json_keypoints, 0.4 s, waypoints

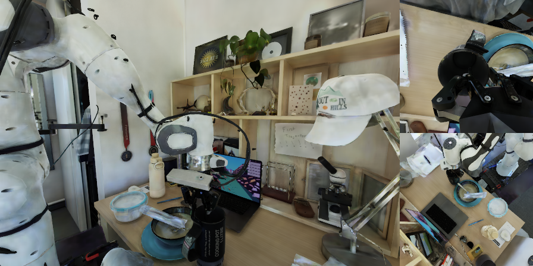R 426 -177 158, 0 0 -100, -36 93 0, 43. Camera 95 -559 500, 65 75 -12, 75 -66 -1
{"arm": {"points": [426.8, -176.7, 277.8, 437.8, -206.4, 157.8, 414.8, -147.2, 157.8]}}

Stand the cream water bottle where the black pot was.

{"arm": {"points": [420.1, -169.7, 316.6, 431.7, -199.4, 196.6, 408.2, -140.1, 196.6]}}
